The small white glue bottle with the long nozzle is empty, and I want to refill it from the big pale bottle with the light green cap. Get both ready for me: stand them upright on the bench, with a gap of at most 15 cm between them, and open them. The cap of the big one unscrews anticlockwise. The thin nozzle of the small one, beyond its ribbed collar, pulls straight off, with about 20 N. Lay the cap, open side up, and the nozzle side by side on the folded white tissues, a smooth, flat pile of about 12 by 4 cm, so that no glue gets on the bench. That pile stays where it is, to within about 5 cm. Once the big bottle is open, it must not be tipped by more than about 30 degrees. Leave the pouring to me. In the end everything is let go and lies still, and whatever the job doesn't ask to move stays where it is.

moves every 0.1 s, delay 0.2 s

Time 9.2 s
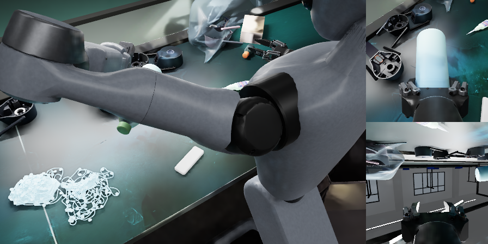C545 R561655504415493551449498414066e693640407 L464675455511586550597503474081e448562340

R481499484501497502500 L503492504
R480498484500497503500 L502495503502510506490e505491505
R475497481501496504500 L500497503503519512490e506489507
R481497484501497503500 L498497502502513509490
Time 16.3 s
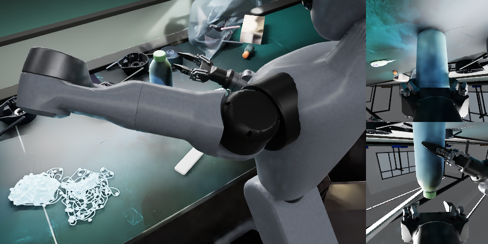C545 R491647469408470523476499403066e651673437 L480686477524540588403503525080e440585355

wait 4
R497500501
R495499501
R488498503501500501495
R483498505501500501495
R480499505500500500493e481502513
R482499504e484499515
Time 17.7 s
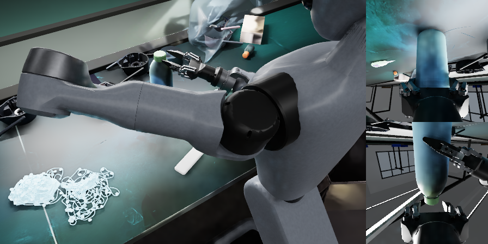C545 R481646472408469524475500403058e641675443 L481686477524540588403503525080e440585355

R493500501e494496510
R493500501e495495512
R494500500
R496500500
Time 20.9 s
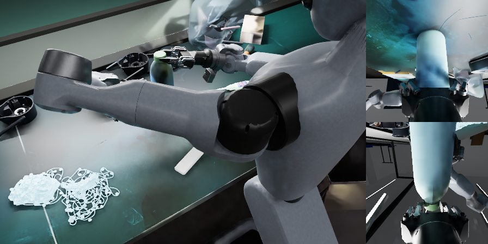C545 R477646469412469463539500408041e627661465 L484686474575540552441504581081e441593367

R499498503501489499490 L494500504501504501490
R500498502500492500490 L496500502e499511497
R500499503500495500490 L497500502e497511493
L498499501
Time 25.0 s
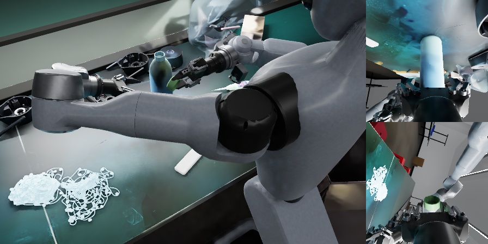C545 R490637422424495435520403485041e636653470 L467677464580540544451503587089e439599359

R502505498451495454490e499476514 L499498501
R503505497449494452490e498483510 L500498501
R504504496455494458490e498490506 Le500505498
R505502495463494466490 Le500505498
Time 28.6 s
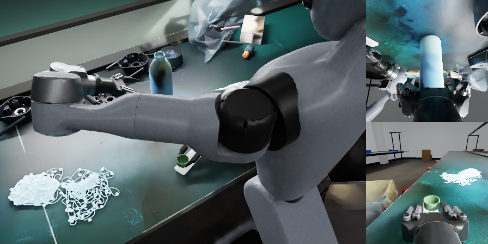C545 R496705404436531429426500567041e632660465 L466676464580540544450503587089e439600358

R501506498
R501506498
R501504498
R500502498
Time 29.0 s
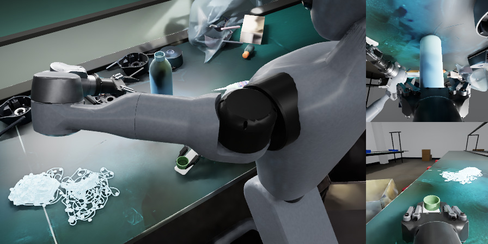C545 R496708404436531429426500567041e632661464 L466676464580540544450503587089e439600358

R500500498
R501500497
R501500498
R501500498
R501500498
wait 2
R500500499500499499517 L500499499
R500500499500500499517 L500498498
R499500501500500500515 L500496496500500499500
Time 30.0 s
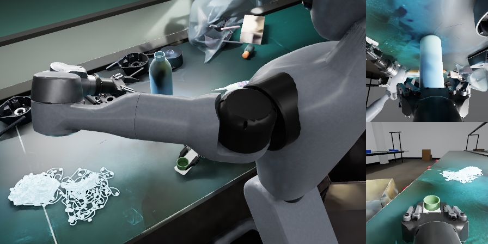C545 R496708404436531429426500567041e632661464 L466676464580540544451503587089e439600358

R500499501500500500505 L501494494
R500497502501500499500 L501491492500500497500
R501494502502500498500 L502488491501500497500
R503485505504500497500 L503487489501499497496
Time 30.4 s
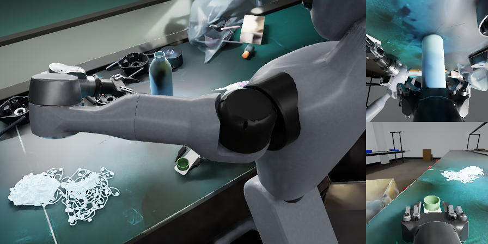C545 R496708403437531429425500566057e631661465 L466675462581539544451504587089e439599356

R505480509506501495500 L505484487501499496500
R507477519505502496500 L506483487501500496494
R510479526504501497500 L507482487501500496500
R508487523504501497500 L505486491501500497500
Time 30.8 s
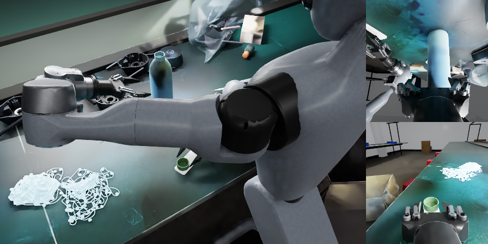C545 R498704407438539432426501567057e634657468 L468670457582535545450506587086e439598350

R507489524502502498500e512493501 L505488492501500497500
R511491528501502498500e515494499 L507487493501499497500
R512494536502504498500 L507486492501499497500
R507495523501503499500 L505490495
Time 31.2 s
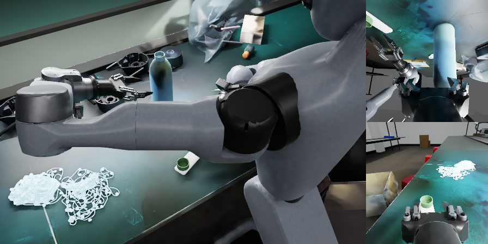C545 R502698417439545435428502569057e638652470 L470665452584531545450508587083e439597344

R507495522501502499494 L505490496501500498494
R510495528501502498494 L507487495501500497494
R511495537502504497500 L508485493501500496495
R507496525502503498500 L506490496
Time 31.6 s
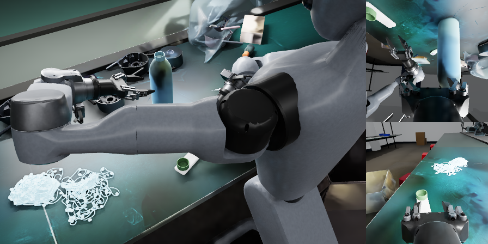C545 R506697427438547437430503571054e643648471 L472661450584527546450509586080e439597339

R508496524502503498500 L507491497501500498500
R512496529502504497500e512495497 L509488496501499497500
R513496536502505497500e513494497 L510485496501499497500
R508497523501503499500 L507490498
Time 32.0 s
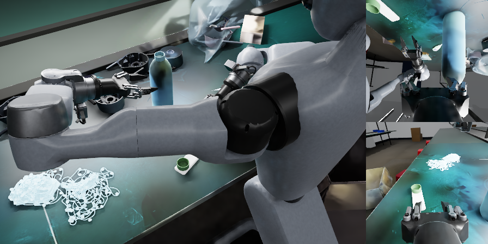C545 R511695438437551441433503575051e648644471 L475657447585524546451510586077e439597336

R509499524502503498495 L508490499501500498494
R512497530502504497495 L510488498501499497494
R514497537502506496500 L511486497501499497500
R509498524502504498500 L508490499
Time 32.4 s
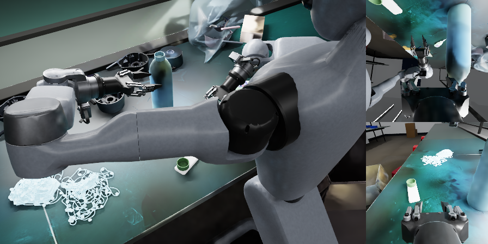C545 R515695449436555446437504578049e652641471 L479653446586521547450511586074e440596332

R509498523502503498500 L508490500501500498500
R513499529502504497500 L511488500501500497500
R515499537503506496500e509496497 L512487499501500497500
R510499524502504497500e505500497 L509491500
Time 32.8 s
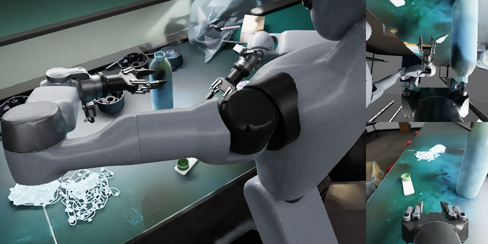C545 R519694458436558450441505581047e655638471 L482649445586518547450512586072e440596330

R509499522501504497495 L509491501501499498494
R514501528502505496495 L511489501501499497494
R517500536503507496500 L513488500501500497500
R511500524502504497500 L509492501
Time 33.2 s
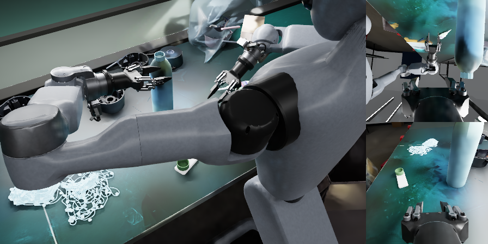C545 R525695471436563456447505585044e658636470 L487645445587514548450513586069e441596328

R511500523502504497500 L508492501501500498500
R514501528503506496500 L509491501
R518502535504507495500 L511490501500499498500
R510500523502504497500e503500498 L507492501
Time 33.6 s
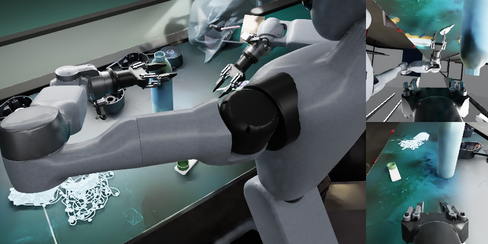C545 R531695481437568463454505589042e660633470 L491642445587511548451514586067e441596326

R511500523502505497495e502501498 L506494501501500498500
R515503527503507496495 L506493502
R518503531503507495500 L508494502
R511502522502505496500 L506495501
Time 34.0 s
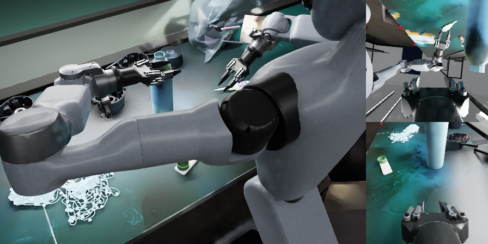C545 R535696490438572469460504591041e662632469 L494639445587509548451514586067e441596325

R509501518502504497500 L504496501501500499500
R510501517502504497500 L503496501
R510501517502504497500 L503497501
R507501514501503498500 L503497501500499499500
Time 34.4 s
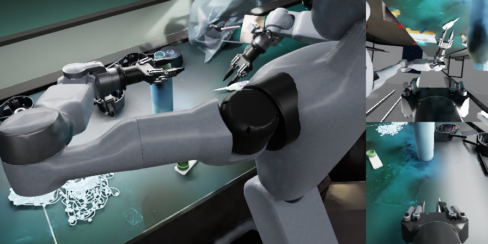C545 R542698501441577478468503595038e664630469 L496638445587508548451514586067e441596325

R506501511501502499500 L501497502
R505501509501502499500 L501497501
R503501506 L501498501
R502500505500501499500 L501498501500500499495
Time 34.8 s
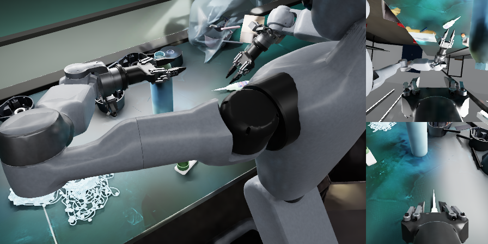C545 R545698506442579481471502596038e664629469 L497637445587507549451515586067e442596324

R503500506501502499500 L500498501
R502500506 L501499501
R503500505500501499500
R503500505 L501499501
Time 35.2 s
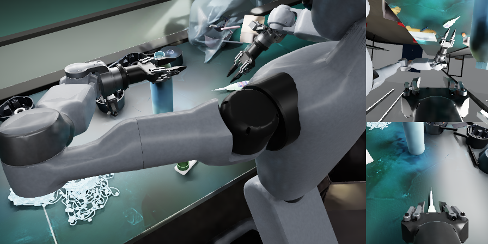C545 R546699508443580483474501596038e664628469 L498637445587507548451515586063e442596325

R501500504 L501499501
hold
hold
hold
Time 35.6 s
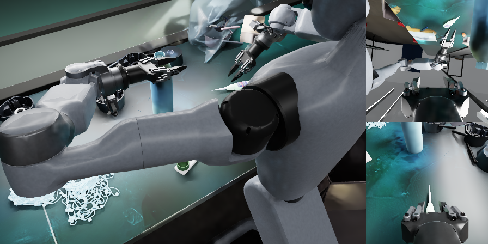C545 R547699509443581484474502597038e664628469 L498637446587507549451515586062e442596325

hold
R499501500501500500495
R497504499501500500495
R494509496500500499492
R491515494500499499495
R490517495500499500493
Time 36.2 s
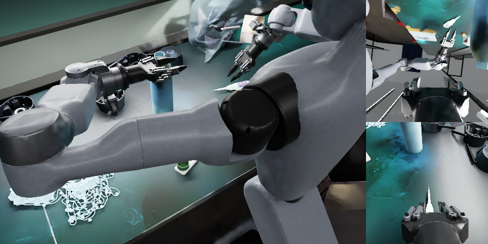C545 R546700510443581484474501597033e664629469 L498636446587507549451515586062e441596325

R492517496
R493514497
R496509498
R496507499
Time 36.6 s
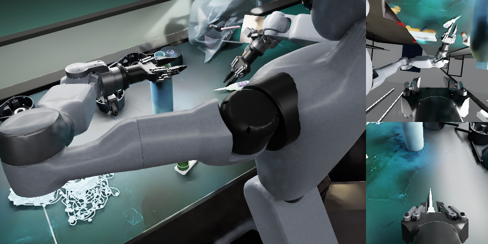C545 R542706508444581484473501596026e661632470 L498636446587507549451515586062e441596325

R496508500
R496508499
R498506499
R498505499
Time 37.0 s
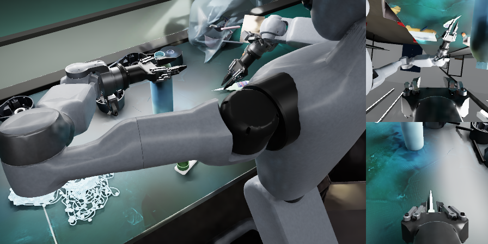C545 R540709507444581484473501596026e659634471 L498636446587507549451515586062e441596325

R498505500
R498505500
R498505500e497497503
R498504499e498496503
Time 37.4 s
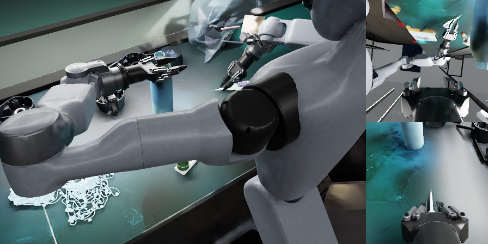C545 R539710507444581484473501596026e658634471 L498636446587507549451515586062e441596325

R500502501500500499474
R501500502500500500474
R500500501500500500485
R500500500500501500492
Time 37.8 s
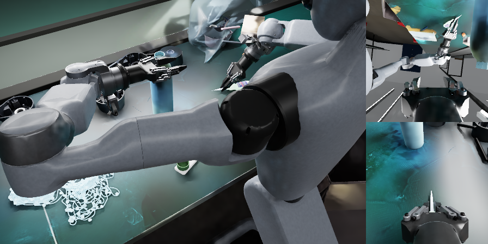C545 R538712506444581483473501596014e657634472 L498636446587507549451515586062e441596325

R500500501500501500492
R500500500500500500492
hold
hold
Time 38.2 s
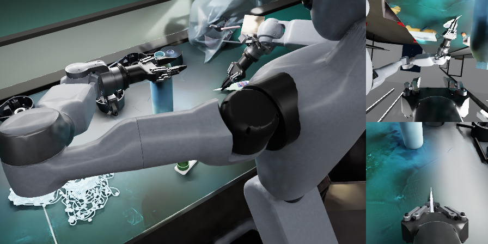C545 R538712507444581484474501596008e657634472 L498636446587507549451515586062e441596325

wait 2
R500497500
R500494500
R498484496499499502492
R496475492499499503492
R494466483497499507492
R491460474495498510492
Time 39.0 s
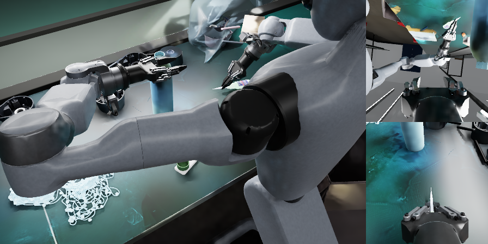C545 R538708505443580482473502596008e659633471 L498636446587507549451515586062e441596325

R490460468494497511492
R487458463493497513492
R486458463493497514492
R486458464493497514492
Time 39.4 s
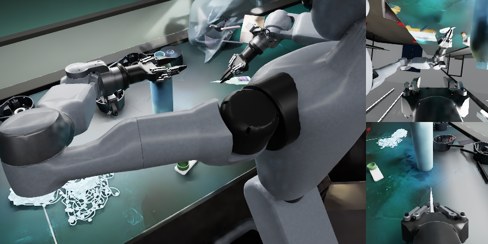C545 R534691494432569475470506595008e664630468 L498636446587507549451515586062e441596325

R485457465493497514492
R485456466493497514492
R483455467492497514492e502512493
R482455469492497514492e499516493
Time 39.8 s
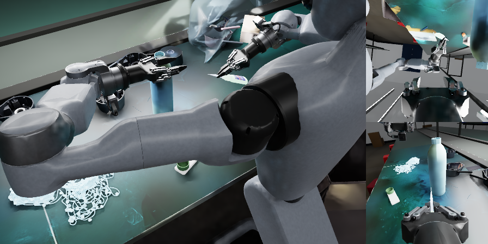C545 R528673480421550465465510593008e669629465 L498636446587507549451515586062e441596325

R479454470492496515492
R479454471492497515492
R478454473492497515492
R477454473492496515492
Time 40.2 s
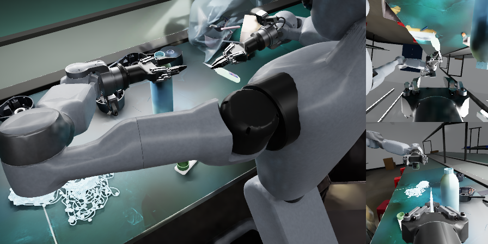C545 R521656469415531458459512591008e669634463 L498636446587507549451515586062e441596325

R475453476492497516492e478530499
R475453478492497515492e473534498
R477457481492497514492
R480462485494498512492
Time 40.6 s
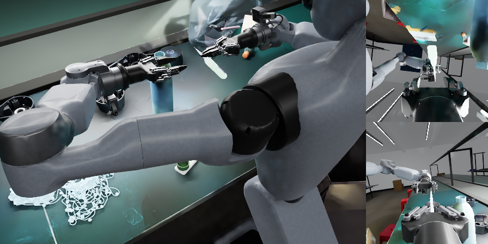C545 R510634458413503451452513587008e661644463 L498636446587507549451515586062e441596325

R486475490496498508492
R492483494497499505492
R496492498
R499497499
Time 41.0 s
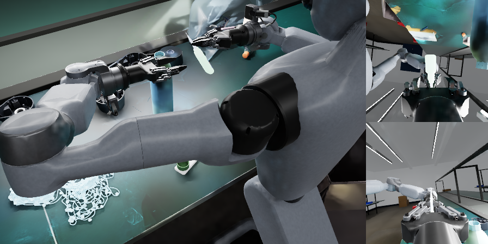C545 R503621452415486449448513584008e652652463 L498636446587507549451515586062e441596325

R500498499
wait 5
L502500501
L504500502
L509502505
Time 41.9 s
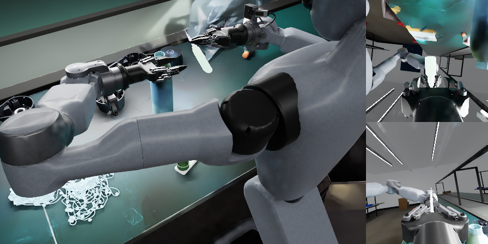C545 R502619452415484449448513584008e651653463 L498636446587507549451515586062e441596325

L513503507499501500500
L519504509499501500493
L520504511499501501493
L514503505499501500495
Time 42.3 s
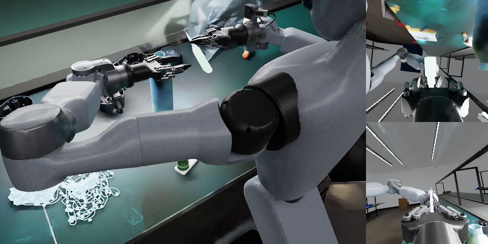C545 R502619452415484449447513584008e651653463 L502637449587507549451516586061e441596327

L512503505
L512503507
L514502505
L508501503
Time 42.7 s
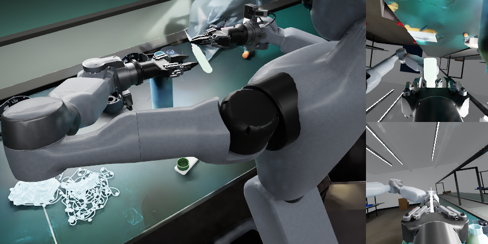C545 R502619452415484449447513584008e651653463 L508638452587508548451516586056e440595331

L507501503
L507501504
L507501503
L505501502
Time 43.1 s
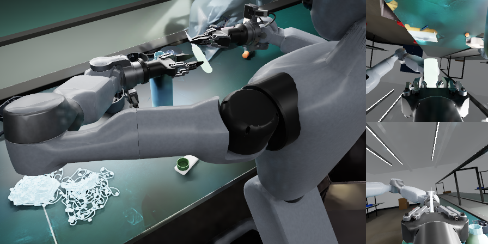C545 R502619452415484449448513584008e651653463 L511638454587508548451517586056e440595334

L505501502
L504501502
L504500502
L504500502
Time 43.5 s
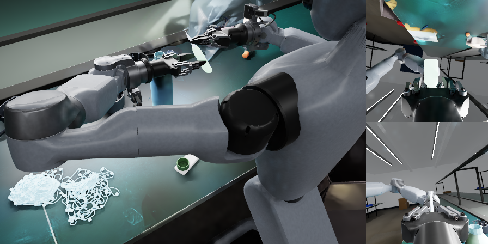C545 R502619452415484449447513584008e651653463 L514639455587508548451517586056e439595335

L503500501500500500460
L501501500500500500460
L500501500500500500460
L500501500500500500464
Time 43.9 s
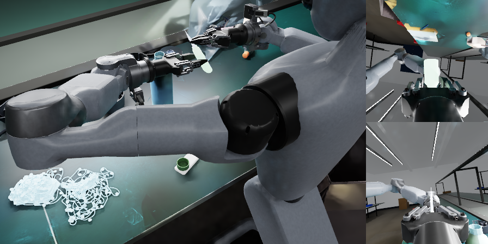C545 R502619452415484449447513584008e651653463 L515639455587508548451517586044e439595336

L500501500500500500464
L500501500500500500464
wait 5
R499499500 L501502500
R498497499 L502504500
R498495499 L503507501
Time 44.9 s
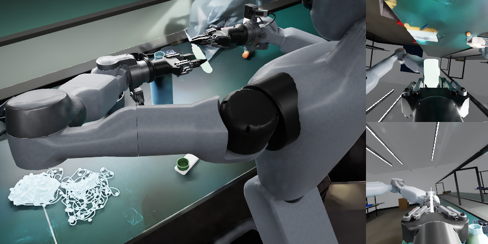C545 R502619452415484449448513584008e651653463 L515639456587508548451517586037e439595336

R497493498 L505509500
R497490497 L506511499
R498492497 L505509499
R499497500 L502505500
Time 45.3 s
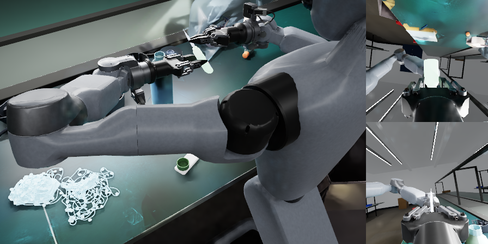C545 R501618452415484450448513584008e650653464 L516641456587508548451516586037e439595337

R498497500 L502505500
R498498500 L501504500
R499499500 L501503501
R499499500 L501502501
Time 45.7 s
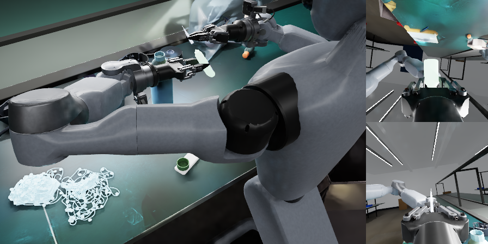C545 R501615452415484449447513584008e649653465 L517644456587508548452517586037e439596339

hold
hold
hold
hold
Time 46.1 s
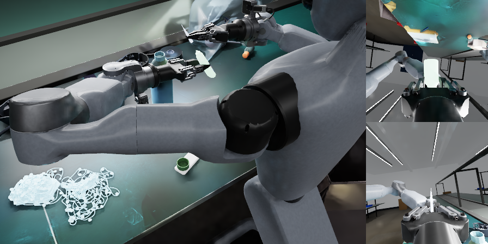C545 R500615452415484449447513584008e649652465 L518644456588508548452517586037e439596339

R501506497502499499492 L498502499
R502510494503498498492 L497505499500499502490
R505520488506497495492 L493512497499498503490
R507528483509496492492 L492515496498498504490
R505518488505497495492 L494510497499499503490
R505518487505496495492 L494511497499498503490
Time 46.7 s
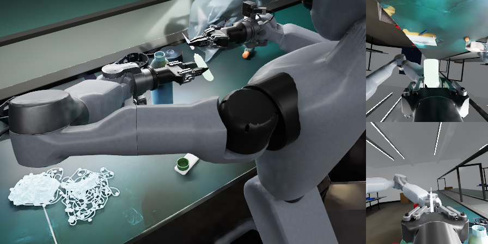C545 R502621448416492446445510583008e650651465 L516648455586511549450516585037e439596338

R507528483508495492492 L491517495498497504490
R507529483509496492492 L490519494498497504490
R506529483509495493492e500499501 L489521494498497505490
R507531482509495492492e497500501 L489523494498497506490
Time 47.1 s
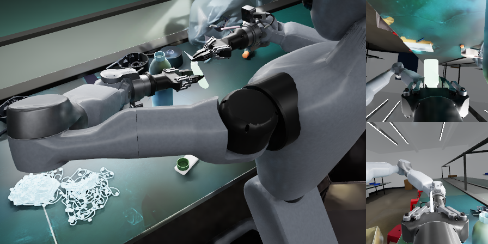C545 R504631442419506441442507581008e651648467 L513654454584517552446515583037e439597335

R505528484508496492492 L489523494498497506490
R506529484508495492492 L489522494497497505490
R505532485509494492492 L489524493497496505490
R505531485508495493492 L489523493498497505490
